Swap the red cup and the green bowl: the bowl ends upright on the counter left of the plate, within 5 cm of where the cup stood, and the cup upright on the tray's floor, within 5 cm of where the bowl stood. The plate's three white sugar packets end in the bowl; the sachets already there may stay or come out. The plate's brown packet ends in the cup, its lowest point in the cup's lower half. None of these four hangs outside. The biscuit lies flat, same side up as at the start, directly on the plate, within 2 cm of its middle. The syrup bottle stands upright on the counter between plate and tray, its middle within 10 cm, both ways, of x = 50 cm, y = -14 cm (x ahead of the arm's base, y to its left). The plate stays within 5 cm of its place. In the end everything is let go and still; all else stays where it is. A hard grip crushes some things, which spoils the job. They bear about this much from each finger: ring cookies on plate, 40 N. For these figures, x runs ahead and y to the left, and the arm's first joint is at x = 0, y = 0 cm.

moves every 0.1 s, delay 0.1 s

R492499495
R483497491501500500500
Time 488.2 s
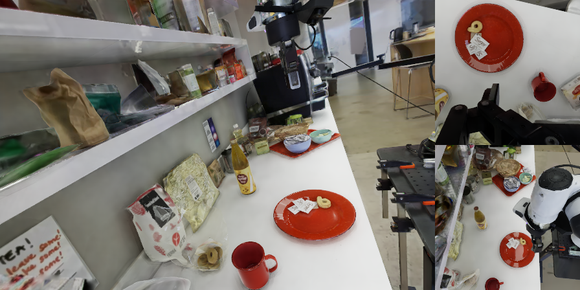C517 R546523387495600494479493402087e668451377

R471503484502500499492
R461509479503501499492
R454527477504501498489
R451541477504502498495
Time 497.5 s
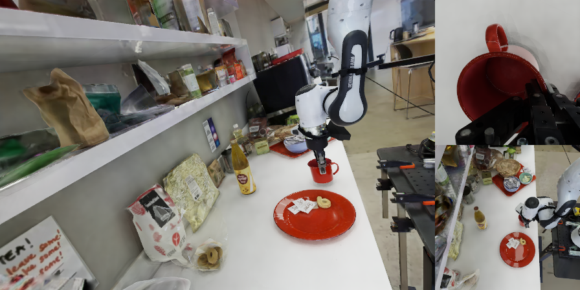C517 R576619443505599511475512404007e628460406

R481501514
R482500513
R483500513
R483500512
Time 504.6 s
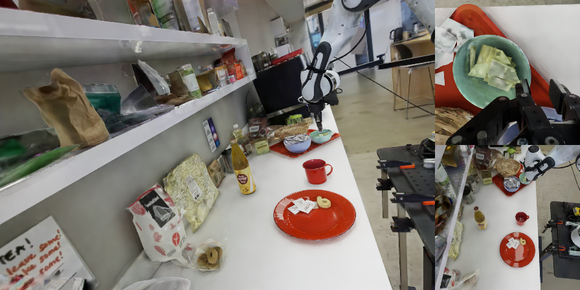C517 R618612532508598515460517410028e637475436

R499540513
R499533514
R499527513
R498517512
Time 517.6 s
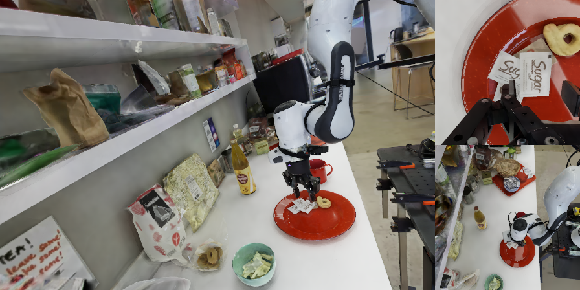C517 R546622415498600504559504419054e616467408

R502498500
hold
R498502499
R498502499
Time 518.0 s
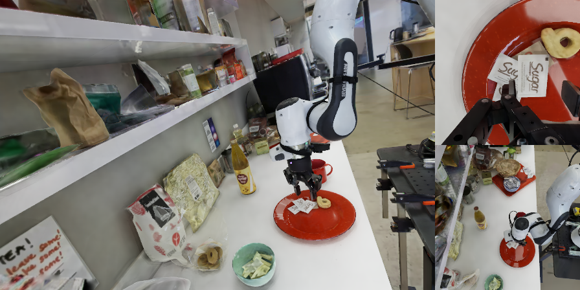C517 R547621415497600504559505420054e617466407

R498502500
R498502500
R498502500
R498502500
R498502500
R498502500
R499509499502500501500
R500516499504500503500
R501523499504500503500
R502527498503501502500
R502524498
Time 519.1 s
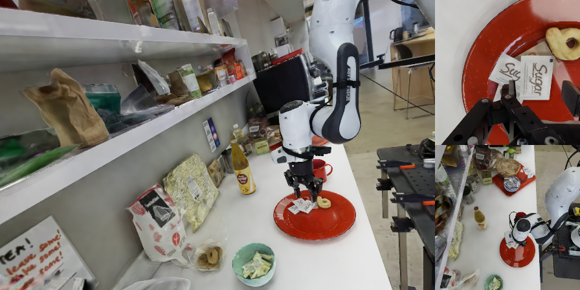C517 R547625415494600507561509421054e614468407

R500520500
R498515502
R497511503
R497507502
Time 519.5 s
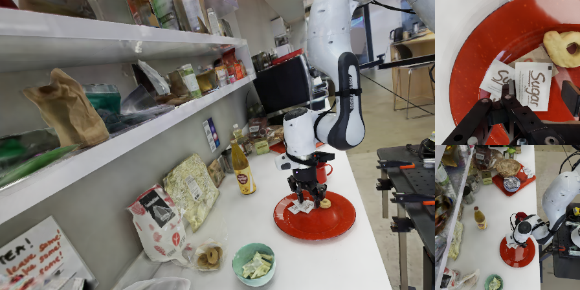C517 R547630414494600506561509421054e611471407

R497504502
R497503502
R497502502
R498502501
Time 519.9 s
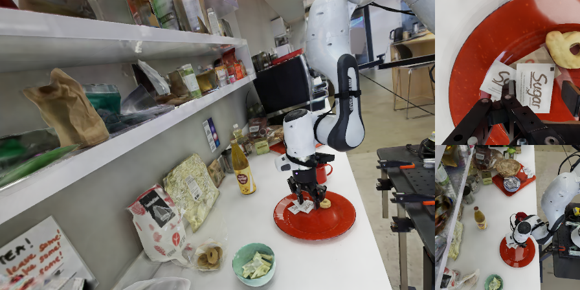C517 R547630415494600507560509421054e610472407

R498502501
R499502500
hold
hold
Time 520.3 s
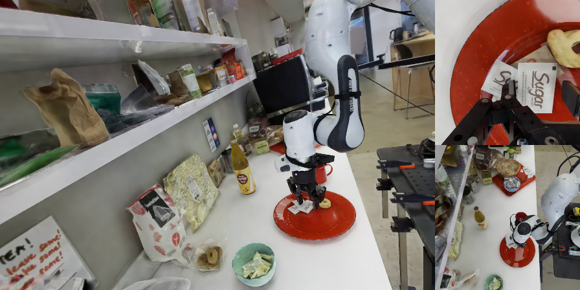C517 R547631415494600508559510420054e609472407

R500500501500500500487
R500499500500500500487
R501500500500500500460
R503500499500500500460
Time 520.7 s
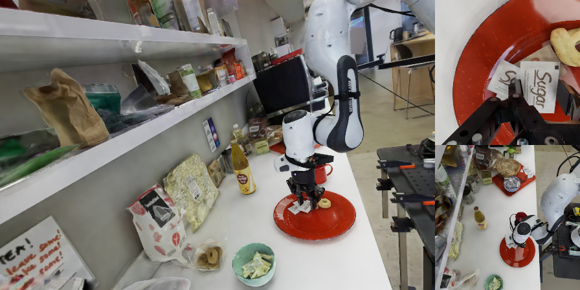C517 R546631415494599508559510420041e609472407

R503500499500500499460
R504501498500500499461
R504501498500500499461
R504501498500500499461
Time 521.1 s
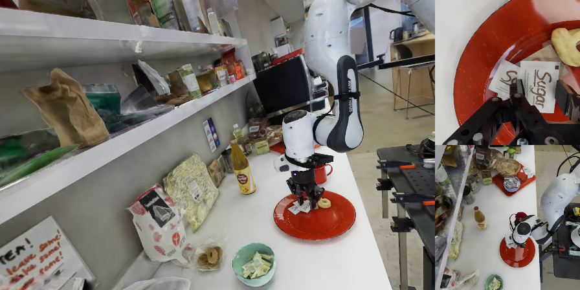C517 R546631415494599508559510420039e609472407

R504501498
R504501499
R503500499
R503500499
R503500499
R503500499
R503500499
R503500499
R503500499
R503500500
R503500500
R503500500
R503500500
R502500500
R502500500
R502500500
R502500500
R502492500
R502484500
R502477500
R499470501
